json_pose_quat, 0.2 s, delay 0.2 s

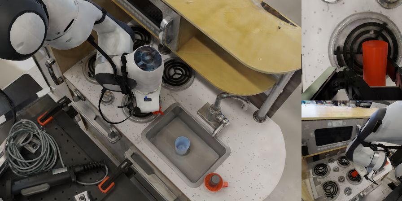R 560 39 33, 4 12 -99, 99 14 6, 54. Camera 229 -361 1155, 29 32 -90, 74 -67 0
{"arm": {"position": [0.560, 0.039, 0.033], "rotation": [0.023, -0.654, -0.754, -0.058], "gripper": 0.054}}

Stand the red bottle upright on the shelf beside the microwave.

{"arm": {"position": [0.567, 0.028, 0.041], "rotation": [0.133, -0.637, -0.750, -0.119]}}
